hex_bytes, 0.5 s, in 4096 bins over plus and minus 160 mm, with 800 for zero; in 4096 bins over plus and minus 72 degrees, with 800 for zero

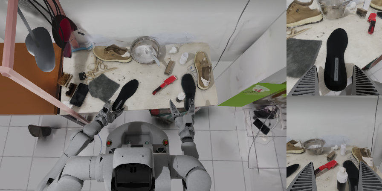R 238 1082 300, 0 34 94, 100 -3 1, 119. L -163 1265 318, 32 71 63, 89 0 -46, 98. Camera 1302, 1 96 29, 100 -1 0

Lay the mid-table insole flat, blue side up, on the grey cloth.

80080080080080080002E7BB7FF8567F97FA8072E6
